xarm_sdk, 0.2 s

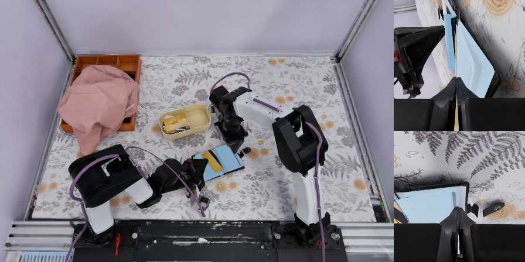R 294 -102 25, 0 0 -100, 40 -92 0, 0. L 232 -3 39, 38 -83 -40, -19 36 -91, 0. Camera -173 8 964, 50 2 -87, 1 -100 -2
right.set_servo_cartesian([293.8, -102.0, 24.7, -180.0, 0.0, 23.7])
right.set_gripper_position(0)
left.set_servo_cartesian([232.1, -3.3, 39.1, -113.8, -1.3, -154.8])
left.set_gripper_position(4)

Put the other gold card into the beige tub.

right.set_servo_cartesian([291.0, -106.7, 11.4, -180.6, 1.4, 24.2])
left.set_servo_cartesian([236.9, -11.9, 59.9, -109.0, -0.4, -155.4])
left.set_gripper_position(0)
